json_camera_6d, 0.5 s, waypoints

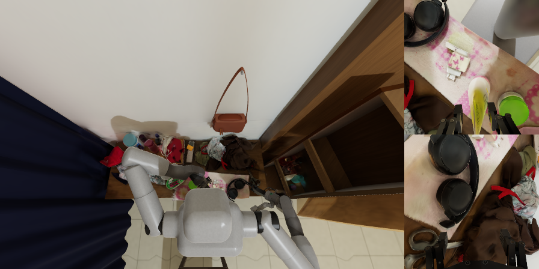R 323 354 1156, -53 -15 83, -55 -68 -47, 72. L 33 327 1103, 27 44 86, -75 65 -10, 34. Camera 1323, -2 -37 -93
{"right": {"position": [0.323, 0.354, 1.156], "rotation": [-0.640, 0.714, -0.283, -0.554, -0.684, -0.474], "gripper": 0.072}, "left": {"position": [0.033, 0.327, 1.103], "rotation": [0.599, 0.621, -0.505, -0.754, 0.650, -0.096], "gripper": 0.034}}

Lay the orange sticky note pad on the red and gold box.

{"right": {"position": [0.323, 0.354, 1.156], "rotation": [-0.641, 0.714, -0.281, -0.554, -0.684, -0.474], "gripper": 0.072}, "left": {"position": [0.032, 0.280, 1.065], "rotation": [0.598, 0.621, -0.506, -0.755, 0.648, -0.098], "gripper": 0.046}}
